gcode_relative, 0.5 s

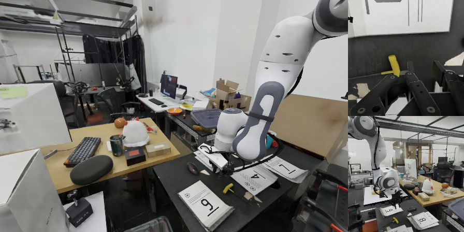R 522 71 97, 9 -4 -100, 99 -13 9, 35. Camera 241 588 615, 72 -60 -36, -64 -77 0

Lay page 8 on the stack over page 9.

G91 G1 X39.5 Y-129.1 Z6.9 A1.0 B-0.1 C-2.7 S34.5
